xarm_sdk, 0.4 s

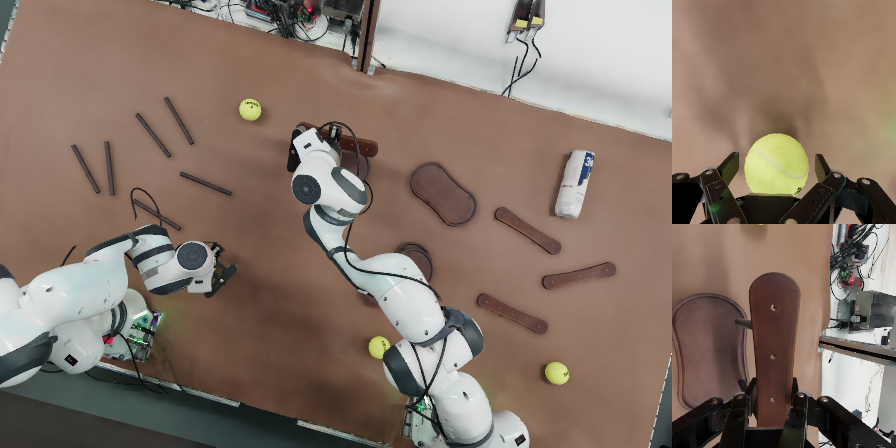R 672 15 200, 56 -4 -82, 83 5 56, 37. L 201 317 26, -15 15 -98, -88 43 20, 85. Camera 367 -64 1436, 6 1 -100, 28 -96 1
right.set_servo_cartesian([672.3, 14.9, 200.0, 145.7, 3.6, 91.0])
right.set_gripper_position(369)
left.set_servo_cartesian([201.3, 317.2, 26.2, 168.5, 3.9, -117.0])
left.set_gripper_position(850)

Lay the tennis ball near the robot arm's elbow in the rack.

right.set_servo_cartesian([671.1, 16.0, 195.8, 145.8, 3.7, 91.0])
right.set_gripper_position(0)
left.set_gripper_position(849)
